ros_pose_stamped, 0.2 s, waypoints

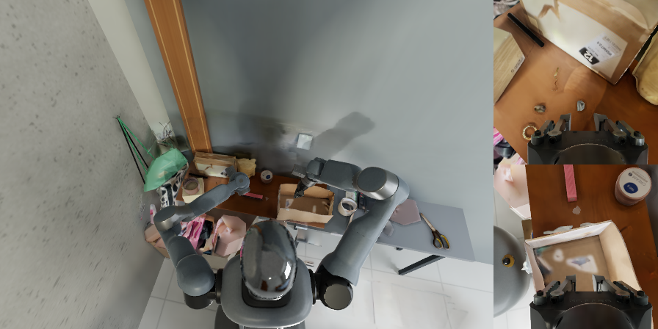R 494 -186 121, 6 19 -98, 94 -34 0, 24. L 577 162 48, 37 21 -90, 50 -87 0, 35. Camera -138 37 1373, 55 2 -83, 1 -100 -2
right_pose: {position: {x: 0.4943, y: -0.1864, z: 0.1213}, orientation: {x: -0.815, y: -0.571, z: -0.082, w: 0.060}}
right_gripper: {position: 0.0240}
left_pose: {position: {x: 0.5766, y: 0.1618, z: 0.0483}, orientation: {x: -0.943, y: -0.251, z: -0.212, w: 0.056}}
left_gripper: {position: 0.0349}

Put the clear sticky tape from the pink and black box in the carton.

right_pose: {position: {x: 0.4998, y: -0.1563, z: 0.1555}, orientation: {x: -0.860, y: -0.502, z: -0.076, w: 0.050}}
left_pose: {position: {x: 0.5767, y: 0.1619, z: 0.0483}, orientation: {x: -0.943, y: -0.251, z: -0.212, w: 0.056}}
left_gripper: {position: 0.0355}
